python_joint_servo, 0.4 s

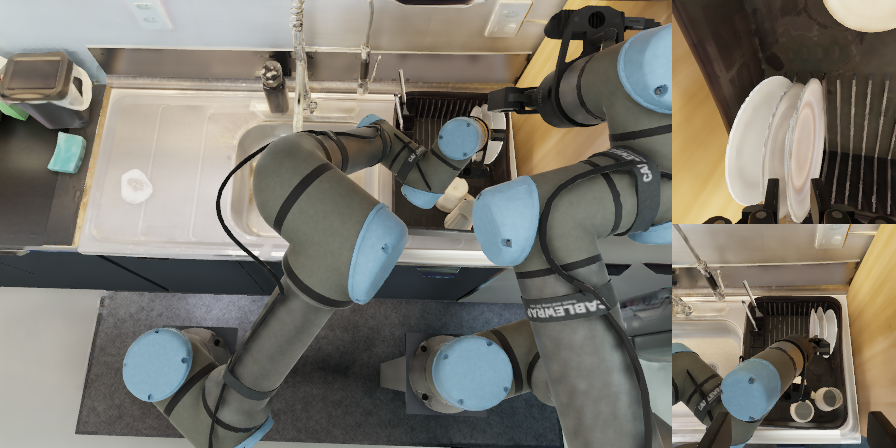R joints -73 -55 -112 -77 84 16, 380 -315 598, 46 1 -89, 0 -100 -1, 88. L joints -129 -139 -88 -5 91 147, 558 -365 200, 47 -36 -81, 19 93 -31, 23. Camera -13 -42 1204, 31 2 -95, 3 -100 -1
right.servo_j([-1.265, -0.967, -1.951, -1.352, 1.465, 0.276])
right.gripper.move(0.088)
left.servo_j([-2.255, -2.430, -1.537, -0.089, 1.592, 2.562])
left.gripper.move(0.023)

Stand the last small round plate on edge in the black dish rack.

left.servo_j([-2.256, -2.398, -1.563, -0.093, 1.593, 2.562])
left.gripper.move(0.024)
